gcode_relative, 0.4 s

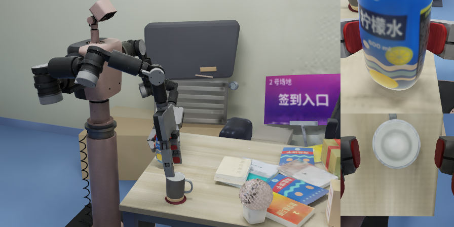R 501 -276 145, 18 1 -98, 5 -100 0, 106. L 358 -47 101, 14 -84 -52, -99 -11 -8, 55. Camera 993 -1679 931, -32 88 -34, 94 34 0

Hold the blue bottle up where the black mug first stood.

T2 G91 G1 X6.7 Y-5.3 Z2.5 A1.2 B-0.7 C-0.2 S4.2
